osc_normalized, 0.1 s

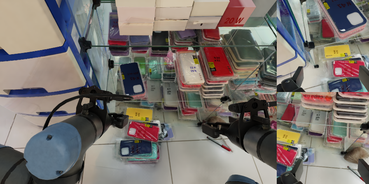R 342 -290 397, 57 6 -82, 12 -99 1, 88. L 373 78 407, 56 -12 -82, -20 -98 1, 87. Camera 162 -19 916, 50 -1 -87, -1 -100 0

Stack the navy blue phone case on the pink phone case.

done
